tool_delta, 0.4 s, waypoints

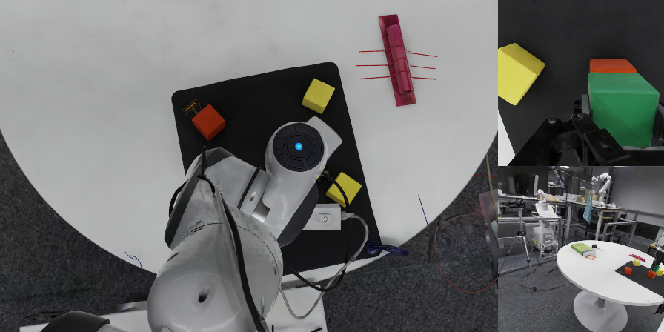R 70 1053 161, 3 100 1, -100 3 -1, 51. Camera 1153, -1 98 18, 100 1 0

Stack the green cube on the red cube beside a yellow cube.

R499502498497501498460
